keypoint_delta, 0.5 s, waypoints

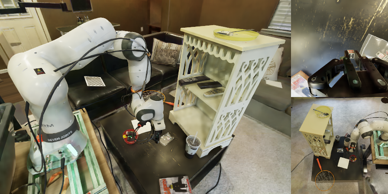R 73 818 627, 5 99 -10, 54 6 84, 15. Camera 900, -1 58 81, 100 1 0

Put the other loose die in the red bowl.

R360477515510504526477501507
